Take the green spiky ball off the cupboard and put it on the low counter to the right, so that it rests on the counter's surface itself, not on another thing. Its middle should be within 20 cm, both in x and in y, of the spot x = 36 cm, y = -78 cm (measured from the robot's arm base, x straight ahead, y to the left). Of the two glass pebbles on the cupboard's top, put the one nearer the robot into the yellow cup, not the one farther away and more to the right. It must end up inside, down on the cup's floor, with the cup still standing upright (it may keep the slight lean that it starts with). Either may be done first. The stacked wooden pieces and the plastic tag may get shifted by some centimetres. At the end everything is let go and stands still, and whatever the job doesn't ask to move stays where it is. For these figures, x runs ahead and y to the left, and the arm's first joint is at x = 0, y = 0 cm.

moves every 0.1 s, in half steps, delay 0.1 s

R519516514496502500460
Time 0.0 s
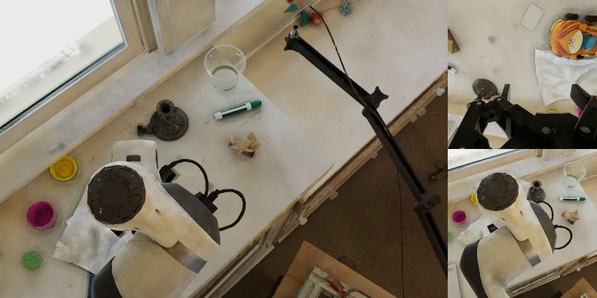C569 R466712307496597524432514428089e556630211

R541530528491502499460
R559546542487504499460
R570556551485502498462
R568556550484502499472
R562558548484502499482
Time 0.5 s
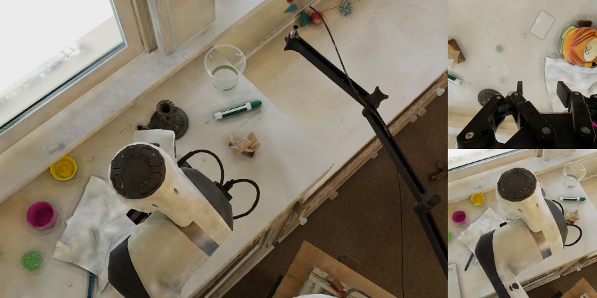C569 R474718312498598518430511429050e555629213

R557560548483502501493
R554560546485502502500
R551564546485502502500
R550568545485502502500
R545566545486502500500
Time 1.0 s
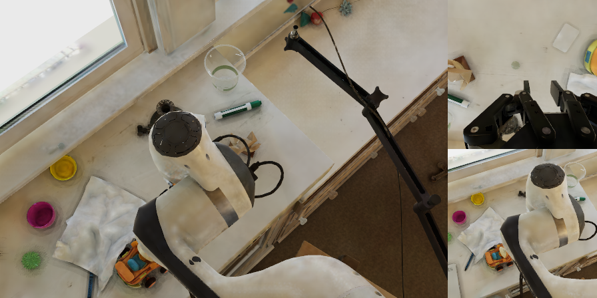C569 R486730319500600508428505430037e551628220

R530546535490502501500
R520542532492500502500
R512536526
R510536525
R511534524498500503500
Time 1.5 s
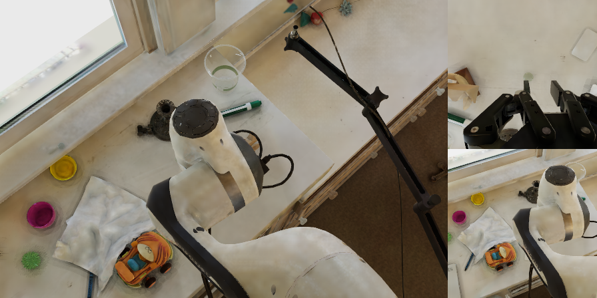C569 R492740324502600501428502431037e546628226

R511530521
R510524518498500503500
R508514514
R504514512
R503514511
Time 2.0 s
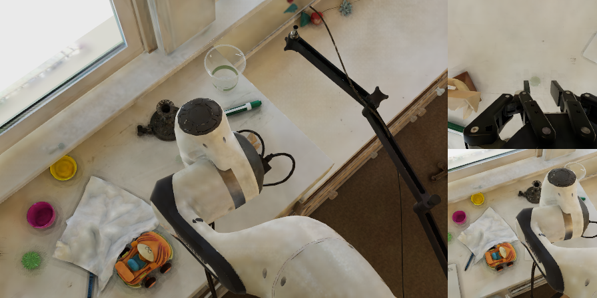C569 R494745325502600500427502431037e543628230

R503516511
R504520509
R504516509
R503512507
R504506505
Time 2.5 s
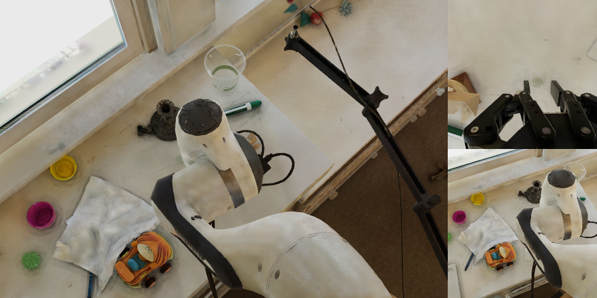C569 R494747326502600500427502431037e542628231

R502502504
R502500504
R502500504
R502502504
hold
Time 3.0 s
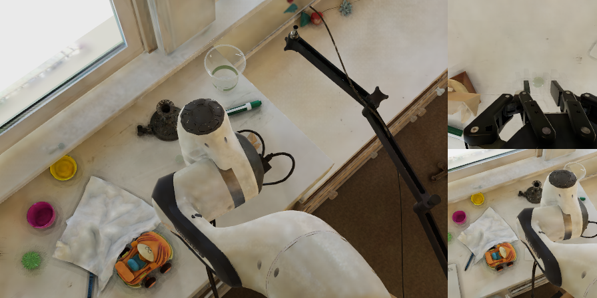C569 R494748327501600500427501431037e542628232

hold
hold
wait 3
R498504499
R496510500
R496510500
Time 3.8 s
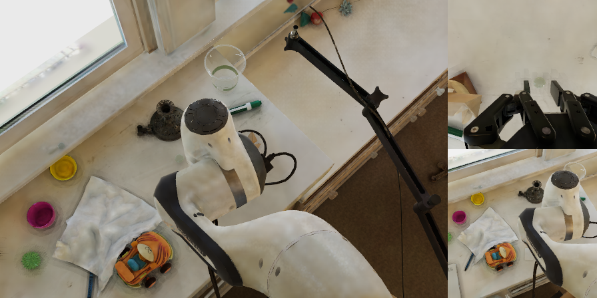C569 R494748327500600500427500431037e542628232

R494514501
R492516502
R492514502
R492516502
R492518502
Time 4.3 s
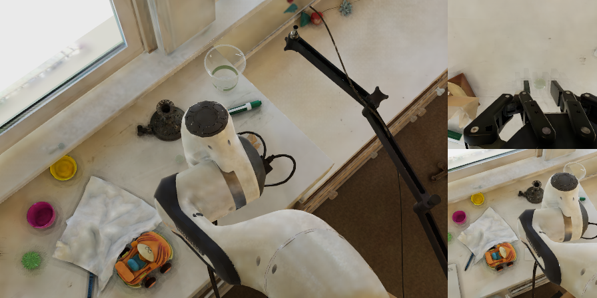C569 R494750327500600500427500431037e541628233

R493518500
R493518500
R494516499
R496516500
R494514499
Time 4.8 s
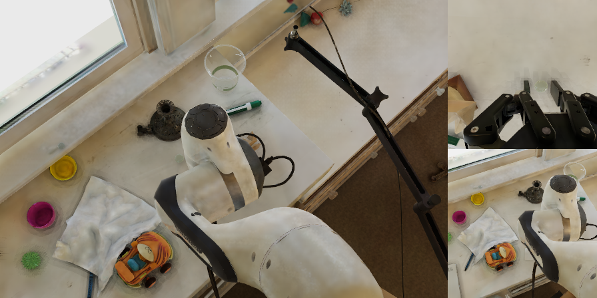C569 R494753327500600500427500431037e540628234

R494514501
R494514501
R494514501
R496518500
R496520500
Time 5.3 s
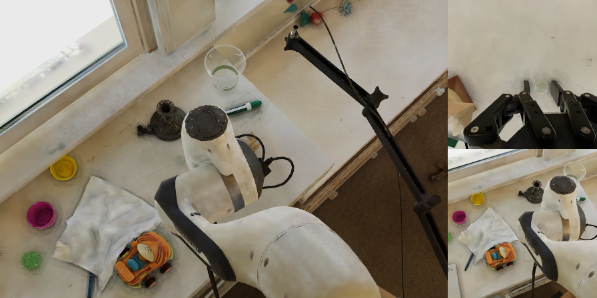C569 R494754327500600501427500431037e539628235

R500500500500500500500
hold
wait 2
R500500500500500500463
R500500500500500500463
R500500500500500500465
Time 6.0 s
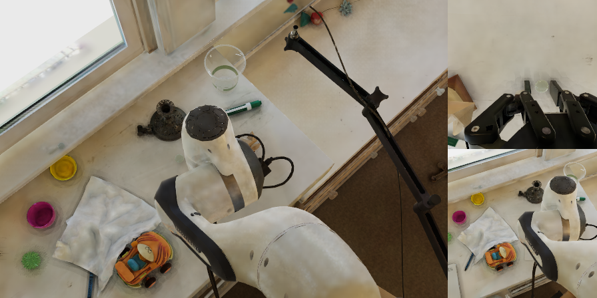C569 R494754328499600501427500431029e539628234

R501502498500500500476
R499502497498500499481
R499502497500500500481
R499502497500500500481
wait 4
R499482497
R499464497
R499432497
R501404498
R503412499
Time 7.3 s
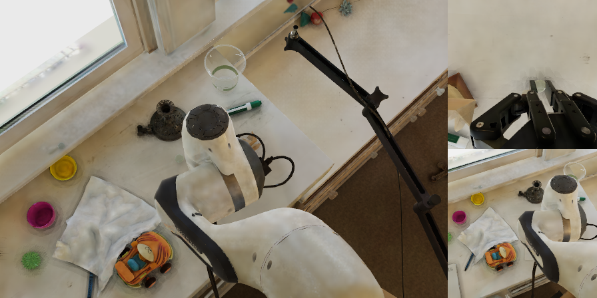C569 R493751328498600501427500431019e540628233

R503432502
R506460501
R506476501499500494490
R507484504500500493490
R507484504500500493490
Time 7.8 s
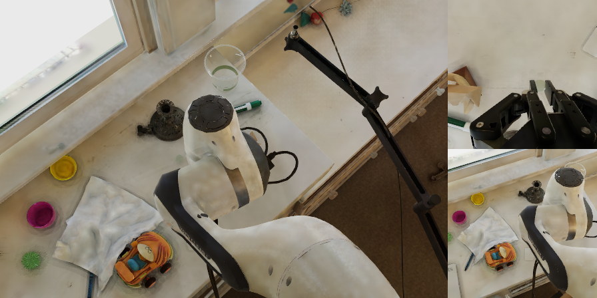C569 R493743327497600501427498431019e544628229

R506484506500500493490
R501486506
R500490504
R499496502
hold
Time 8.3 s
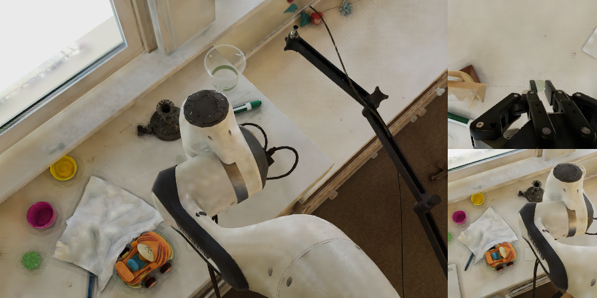C569 R494741328499600501428500431019e544628229

hold
hold
hold
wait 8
R473486502504500505490
R446472504509500508490
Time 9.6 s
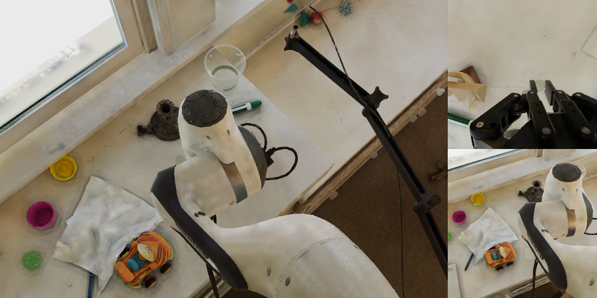C569 R494741328500600501427500431019e544628229

R446472504509502508490
R426474505511502512490
R413480507512502515490
R397482506513502517490
R411488503509502515490
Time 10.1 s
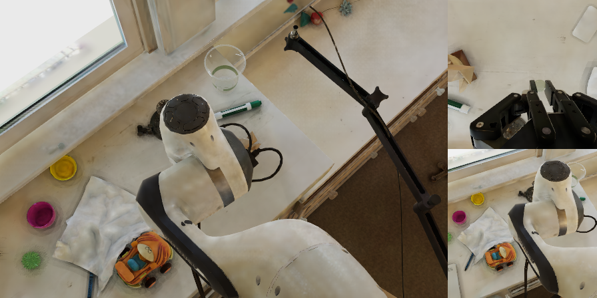C569 R484738328498600506427503431019e543628229

R407492505508502517490
R402496509508504517490
R391498512510504518490
R408500511508504514490
R405502509508502514490
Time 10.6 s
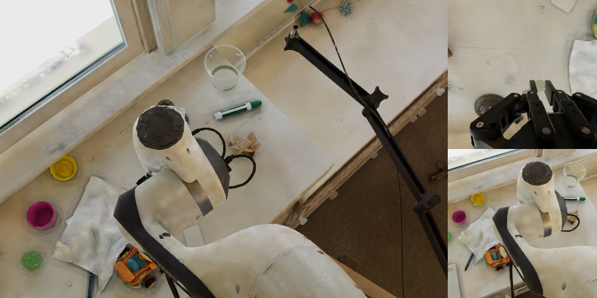C569 R469736328491599513427502432019e540628230

R401500511509502515490
R391498512510504518490
R406498510508504514490
R405500509508504514490
R401498511509502515490
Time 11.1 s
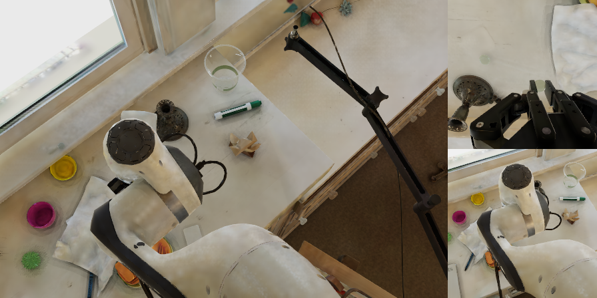C569 R454737329486597519426503432019e534628233

R391498512511502516490
R411500510508502514490
R408500511508502514490
R405498516510502514490
R393498516512504515490
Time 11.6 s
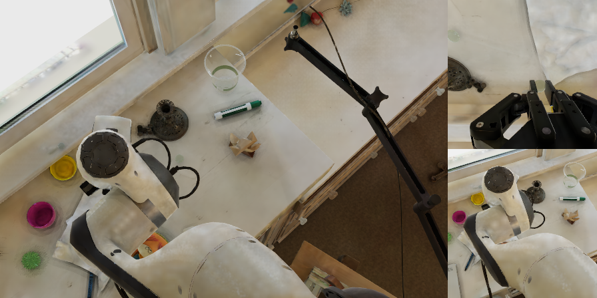C569 R439737330479595525426501433019e528630236

R412498513509502513490
R417502512508502510490
R427500515507502507490
R431500516507502507490
R435498513507500507490
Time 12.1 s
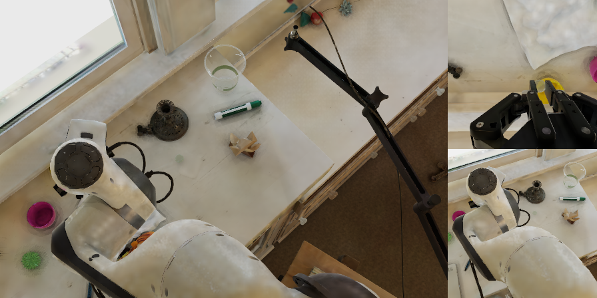C569 R426737330475592529425500434019e522632240

R442500513506500506490
R450500511506500506490
R458500511504500505490
R462500512
R465500511
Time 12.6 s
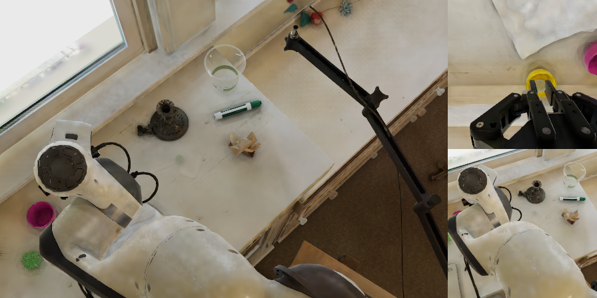C569 R418737331473591530425500434019e518633242

R465502511
R466502509
R471502508
R478500505
R482498505
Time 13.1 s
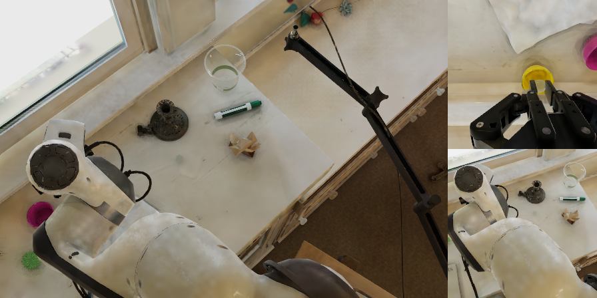C569 R415738332473591530425499434019e516634244

R483496504
R486496503
R486496503
R489498503
R492498505
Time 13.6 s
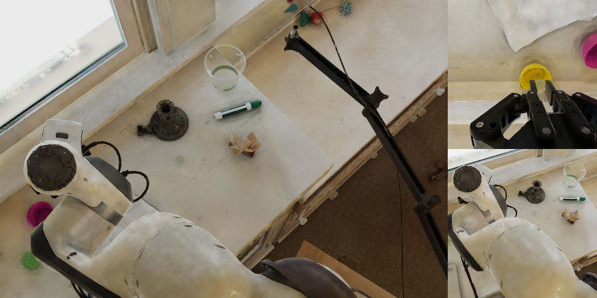C569 R413738332472591531425499434019e515635244

R497500505
R501500506
R502500504
hold
hold
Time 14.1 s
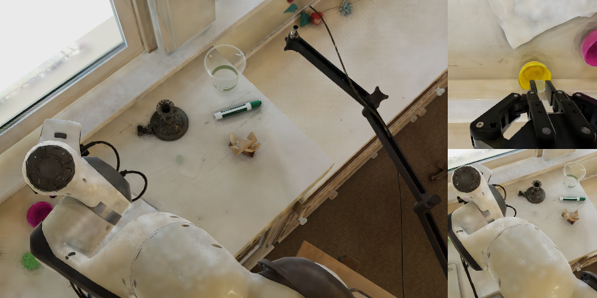C569 R413738333472591531425499434019e514635244

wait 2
R499512506
R498526515
R494536517
R490542520
R488538519
R488532516
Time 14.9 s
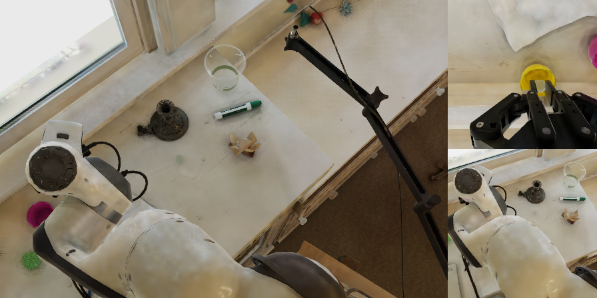C569 R412742335472591532425500434019e512637246

R491522514
R494514510
R497506508500500500514
R499502506500500500505
R501500506500500500505
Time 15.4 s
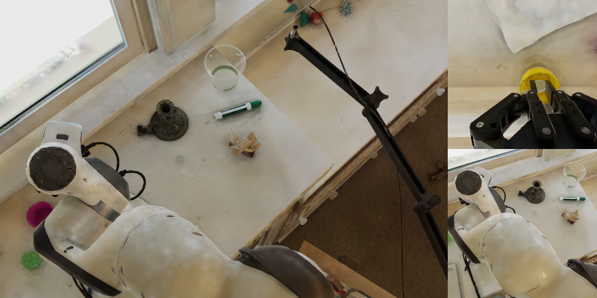C569 R411746336472591532425500434023e509639248

hold
hold
hold
hold
hold
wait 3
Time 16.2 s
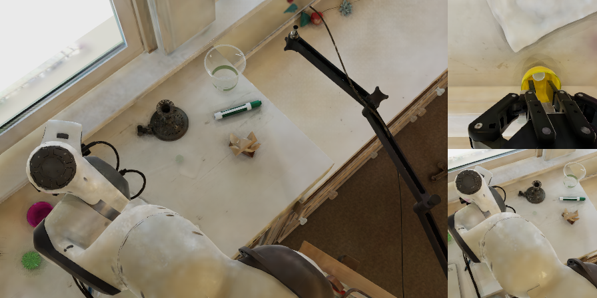C569 R411746337472591532425500434024e509639248

R503488495
R506478490
R512458481
R521440473
R523422448498496496500
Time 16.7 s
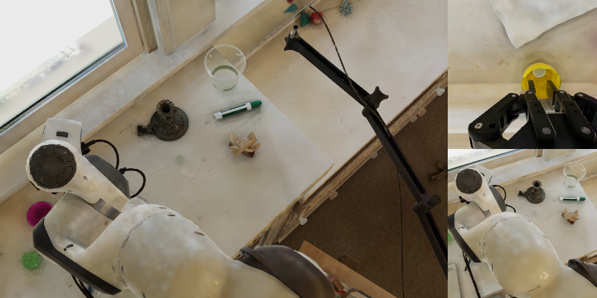C569 R411744337471590533425500434024e510638247

R526412424494494494500
R516424399490486486538
R510442383486480482538
R505464387485476479535
R496480389483474478525
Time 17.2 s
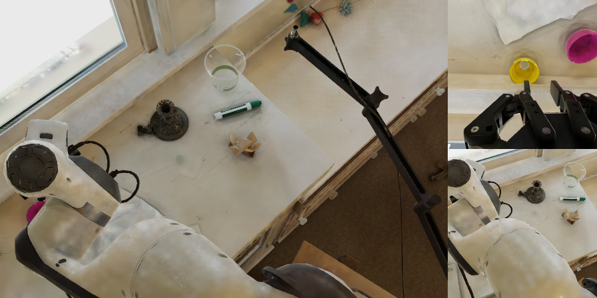C569 R411731327474592528428501430041e516634242

R487488393483474478516
R483490399482476479506
R475494397481474481500
R472496395479474480500
R472500402479474480500
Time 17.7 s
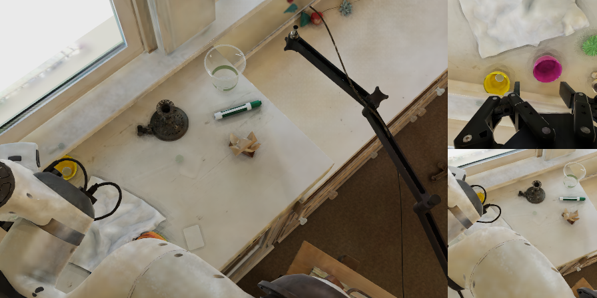C569 R408729310483597518440505420062e516633238

R467510402479474480500
R465518405479474480500
R466524408479476480500
R471532423482480484500
R476534437484484488500
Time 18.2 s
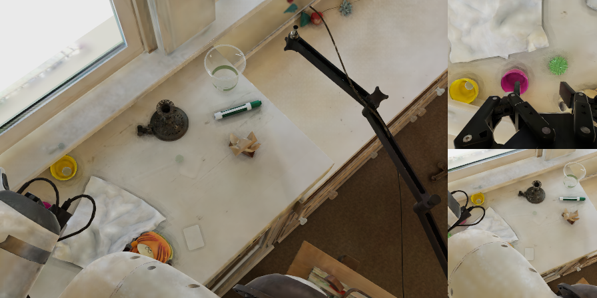C569 R403732294494599508452504412062e512635238

R483534449485486490500
R487528457486488491500
R491522461488490493500
R493514462490492494500
R495512466490494496500
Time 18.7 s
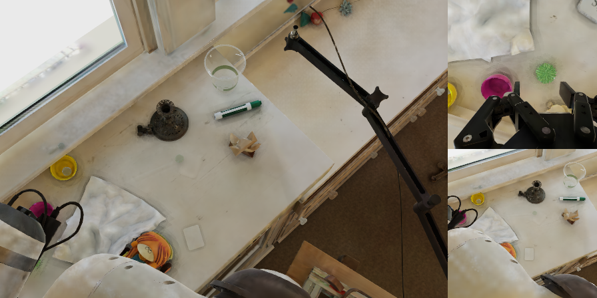C569 R400738289498600504457503410062e507637240

R498512470490496496500
R498514473492496497500
R497516475491496499500
R497510475491496499500
R496506476493496500500
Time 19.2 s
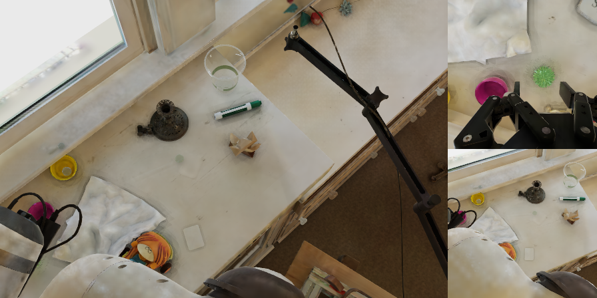C569 R400741288500600503458503409062e505638241

R496500476493496500500
R496498476494496501500
R495498478494496501500
R495498478494496501500
R497498482494498501500
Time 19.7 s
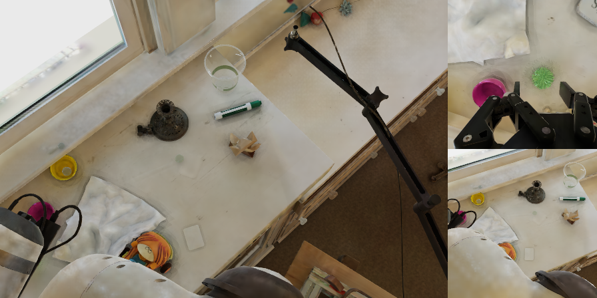C569 R399742287500600502459502409062e505638241

R499498487
R501498494
R504498498
R506498499
R506498499
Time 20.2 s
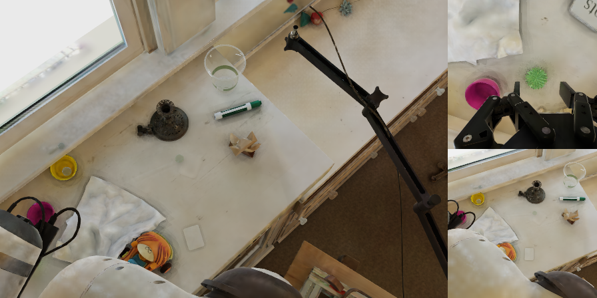C569 R399742285499600500460500408062e505638240

R504498500
R504498500
R504498500
R504498500
R504498500
R504498500
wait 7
R493518503
R486536508
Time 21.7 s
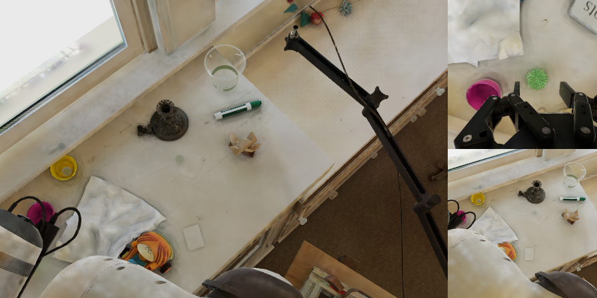C569 R399742285500600500460500408062e505638240

R485550509
R482560510
R480558509
R480550509
R481536507
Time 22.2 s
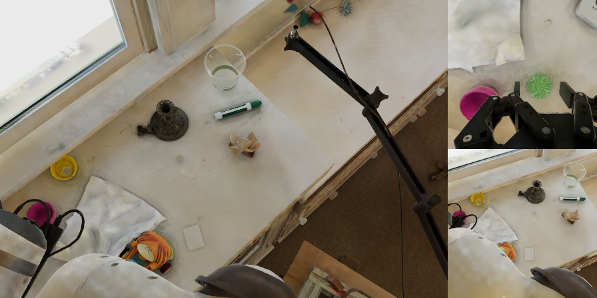C569 R400748285501600499460500409062e502640242

R483526508
R483518508502500504460
R483514508502500504460
R483512508502500504460
R483512508502500504460
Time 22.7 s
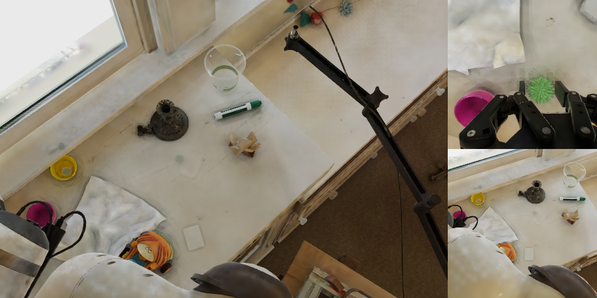C569 R400751285502600499459500409044e501641242

R483512508502500504462
R483512508502500504471
R486512508502500504471
R487512506503500502471
R491512504
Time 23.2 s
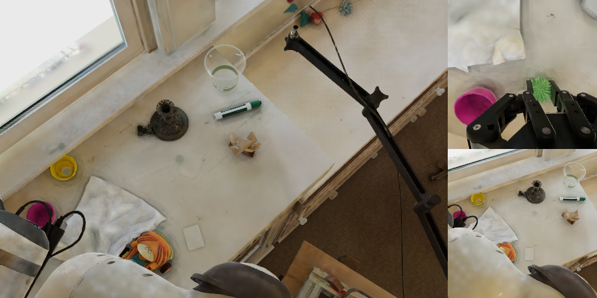C569 R399751285500600499459499409029e501641242

R492512505
R493512503
R493512503
R495490504
R496468502
R511430509
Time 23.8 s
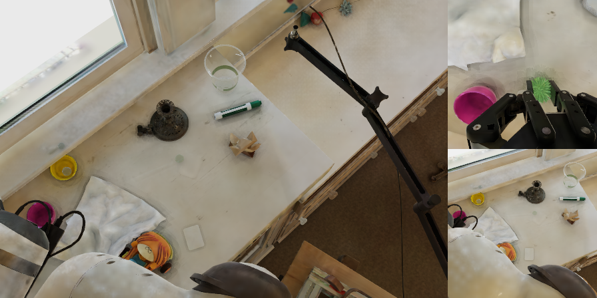C569 R398751286499600500459499409029e502640242

R528392515
R569376529499504497490
R605374540500510496490
R621402541499512497490
R627434535498514496490
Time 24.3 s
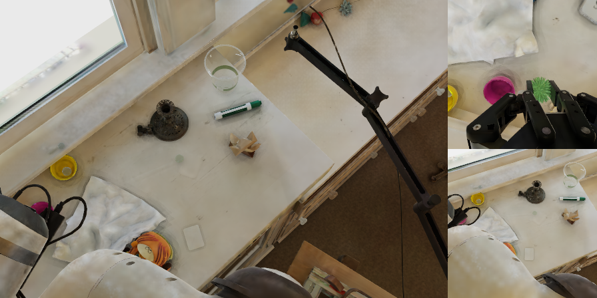C569 R403736292498600502456501410029e508637240

R623458525498514496490
R596474508498510496490
R592478508497508498490
R594478512497510498490
R603478520498512499490
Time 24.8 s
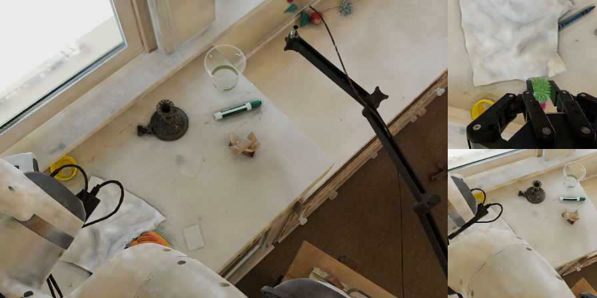C569 R419730299499600503449502414029e519632237

R588478515498510499490
R588478515498510499490
R589476516500510500490
R599476519500510500490
R585478515500508500490
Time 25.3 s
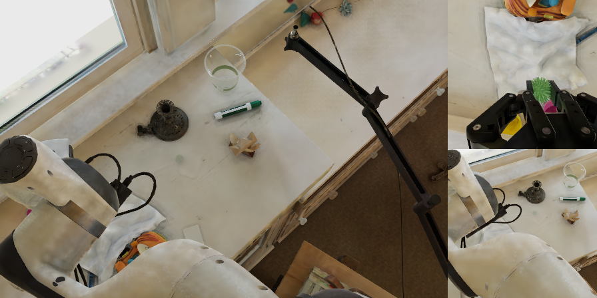C569 R433729305500600503442502418029e526630234

R588478518500508500490
R592478520502510501490
R598478524502512501490
R583480519503508499490
R584478520503508499490
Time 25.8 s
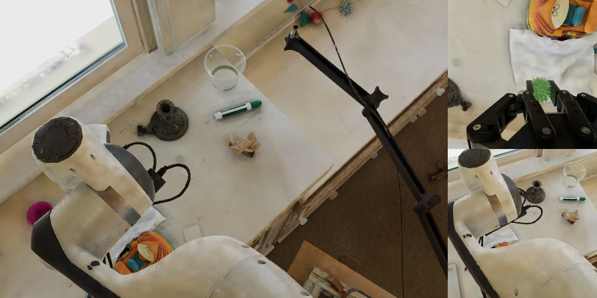C569 R447727311499600502436501423029e533628232

R587478524503510499490
R598478528504510498490
R585480523504508498490
R588480525504508498490
R591478524505508496490
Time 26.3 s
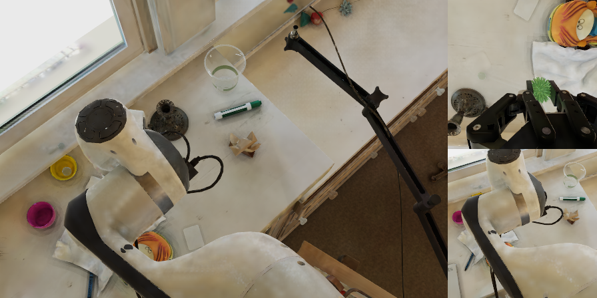C569 R460725317498600502430500428029e538628229

R600478529505510496490
R586480521505508496490
R588478522502508497490
R590478521502508497490
R601478528503510495490
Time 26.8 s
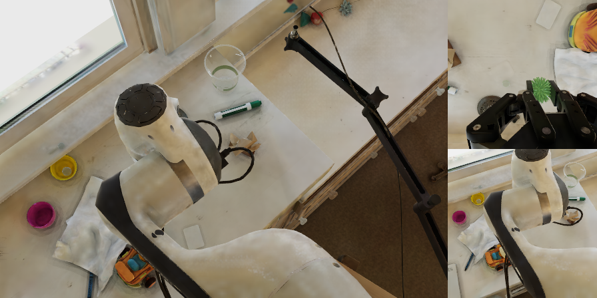C569 R473724323498600504425501434029e543628227

R585480518503508495490
R588480518503508495490
R590478519501510494490
R601478523501510494490
R586478516500508496490
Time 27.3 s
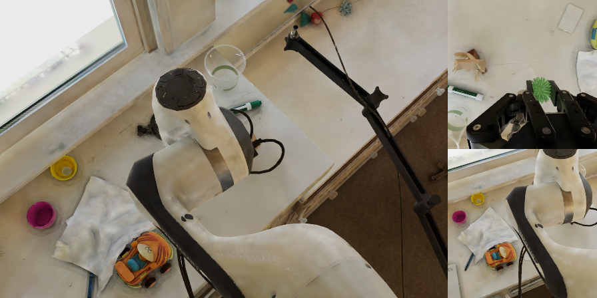C569 R487722330498600505420502439029e546628225

R588478518500508496490
R591478517500510496490
R599476522501510494490
R583478514499508494490
R585476518499508494490
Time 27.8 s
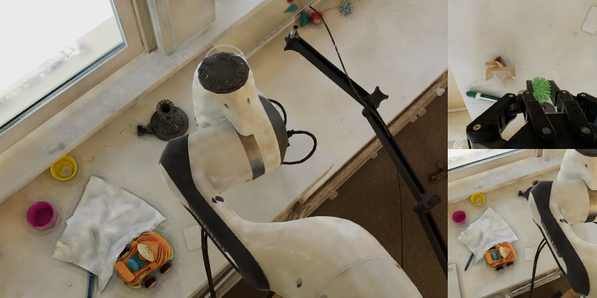C569 R501721336498600506416502446029e548628225

R589474520499510494490
R596472527500510493490
R582472521500508493490
R583472522500508493490
R586470525499510494490
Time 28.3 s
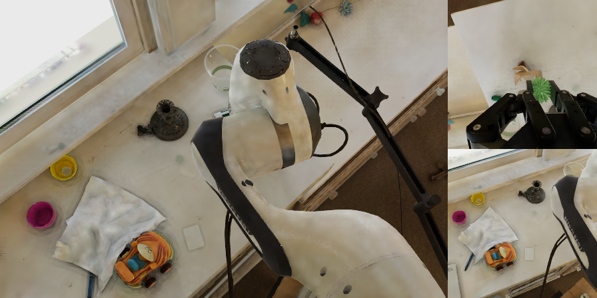C569 R514720342498600508412502452029e549628224

R597468530497512493490
R581472525497508493490
R582468528497508493490
R582466530497510493490
R590460533497512493490
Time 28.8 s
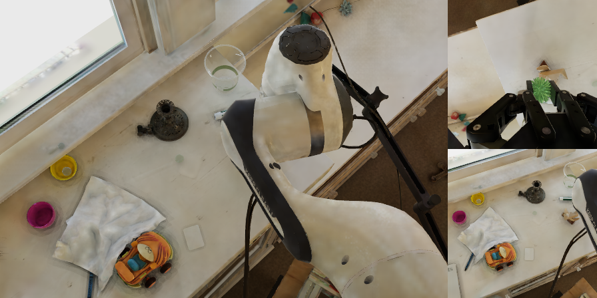C569 R528716347498600509409502459029e550628225

R576466526495510492490
R589450532495512492490
R601434542495514492490
R613410550497514493490
R618392553499514494490
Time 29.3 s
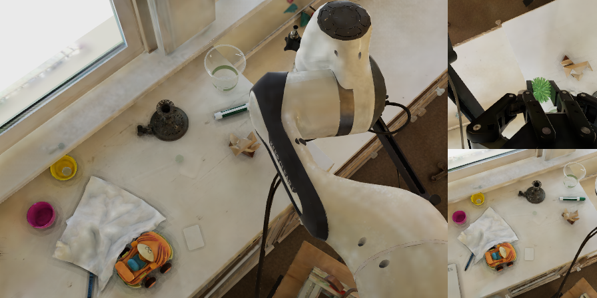C569 R543710354501599510406504467029e549628229

R619392556500510496490
R615396558502506497490
R606424557502504497490
R596448553502502497490
R587466550500500496490
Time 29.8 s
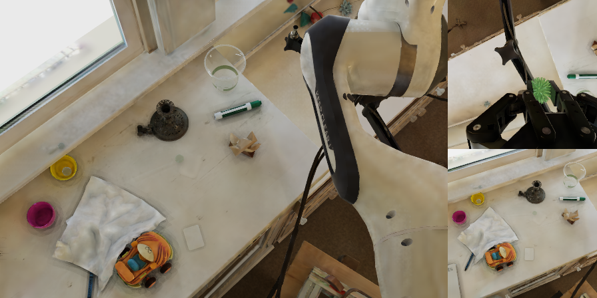C569 R565693365503599516404508473029e548629235

R562476537
R560488540499500497490
R561498545501500498490
R571506552503498499490
R561504545
